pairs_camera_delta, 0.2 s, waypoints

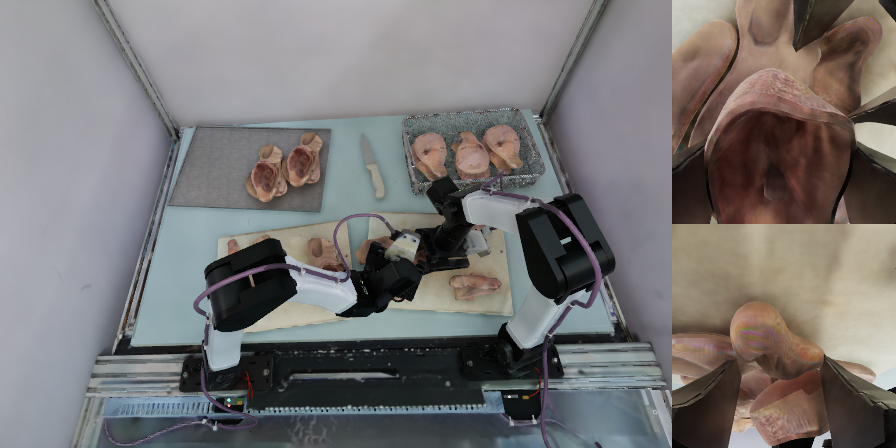R 203 91 996, -13 55 82, 16 83 -53, 57. L 144 113 984, 40 -35 85, 89 37 -27, 76. Camera 931, -6 -53 -85

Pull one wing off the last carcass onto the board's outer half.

R: position x=+95 y=-38 z=+6 rotation rx=+7.2 ry=+20.8 rz=-4.7 grip=-19 | L: position x=-23 y=+14 z=+14 rotation rx=-1.2 ry=-4.9 rz=+2.6 grip=-22
